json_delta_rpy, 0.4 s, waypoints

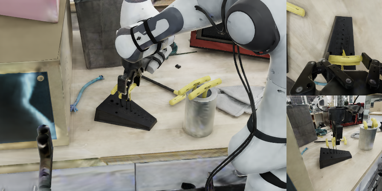R 443 315 117, 4 6 -100, -83 56 0, 79. Camera -706 421 996, 78 -10 -61, -13 -99 0

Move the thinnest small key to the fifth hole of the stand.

{"arm": {"position": {"x": -1.5, "y": -0.7, "z": -12.7}, "rotation": {"roll": 0.0, "pitch": -0.1, "yaw": 0.0}, "grip": 0.44}}
